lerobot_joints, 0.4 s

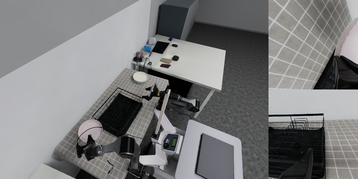R joints 6 0 0 -1 22 3, 178 -279 168, 94 11 -31, 10 -99 -4, 100. L joints 23 91 -50 -51 46 13, 346 316 129, 47 -39 -79, 51 -61 60, 3. Camera -91 502 1101, 30 -61 -73, -89 -45 1
{"right_j1.pos": 5.6, "right_j2.pos": 0.3, "right_j3.pos": 0.0, "right_j4.pos": -1.0, "right_j5.pos": 22.3, "right_j6.pos": 3.2, "right_grip.pos": 100, "left_j1.pos": 23.3, "left_j2.pos": 90.7, "left_j3.pos": -50.4, "left_j4.pos": -50.6, "left_j5.pos": 46.0, "left_j6.pos": 12.6, "left_grip.pos": 3}

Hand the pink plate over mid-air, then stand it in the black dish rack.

{"right_j1.pos": 12.6, "right_j2.pos": 21.5, "right_j3.pos": -21.0, "right_j4.pos": -5.6, "right_j5.pos": 23.2, "right_j6.pos": -5.4, "right_grip.pos": 100, "left_j1.pos": 1.7, "left_j2.pos": 82.0, "left_j3.pos": -57.2, "left_j4.pos": -30.4, "left_j5.pos": 29.7, "left_j6.pos": -4.4, "left_grip.pos": 0}
